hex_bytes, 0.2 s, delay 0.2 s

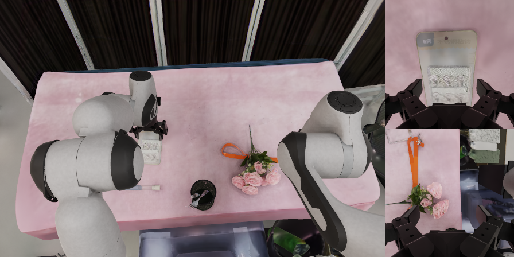R 302 865 339, -1 100 -3, 0 -3 -100, 85. L -186 1112 555, -3 98 -19, 100 2 -6, 85. Camera 1158, -1 88 47, 100 1 0

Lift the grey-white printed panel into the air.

8008008008008008000038037FF83C7F47FB802002
